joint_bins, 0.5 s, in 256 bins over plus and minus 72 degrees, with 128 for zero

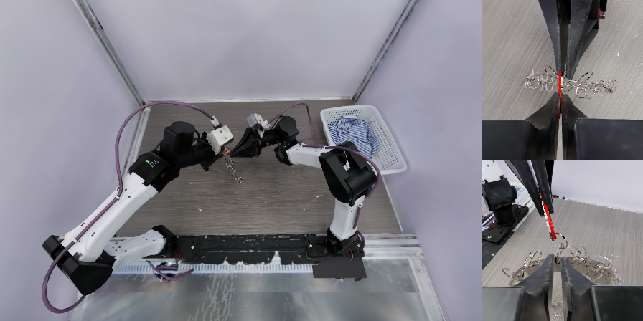R joints 31 111 63 66 -78 18, 281 58 218, -33 94 7, 94 33 -1, 9. L joints -35 63 64 -33 14 23, 255 93 263, 53 -68 -51, -84 -50 -21, 3. Camera -112 15 856, 49 2 -87, 0 -100 -3

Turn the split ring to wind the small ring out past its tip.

128 128 128 128 128 128 27 128 128 128 128 128 128 0
